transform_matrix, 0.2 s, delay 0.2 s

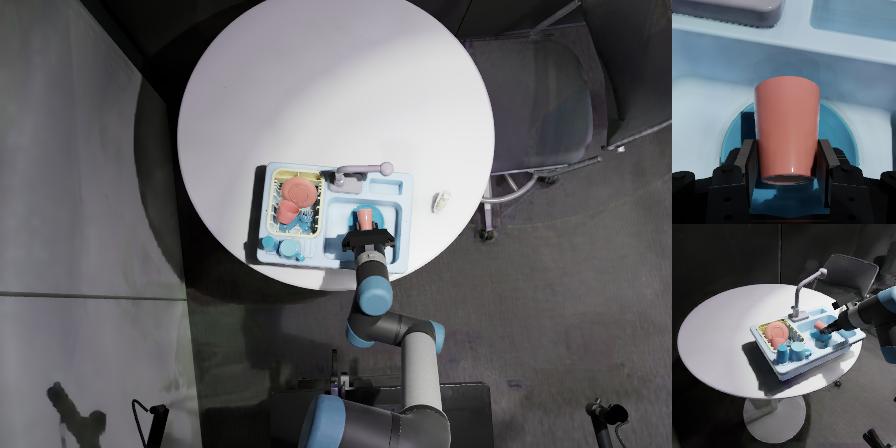R 609 -1 92, 65 -1 -76, 4 -100 4, 32. Camera 413 88 1475, 15 -1 -99, -5 -100 0
matrix: 0.760 0.036 0.649 0.609 0.056 -0.998 -0.011 -0.001 0.647 0.045 -0.761 0.092; gripper: 0.032

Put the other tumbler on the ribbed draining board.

matrix: 0.811 0.228 0.540 0.603 0.307 -0.950 -0.060 0.019 0.499 0.214 -0.840 0.111; gripper: 0.000
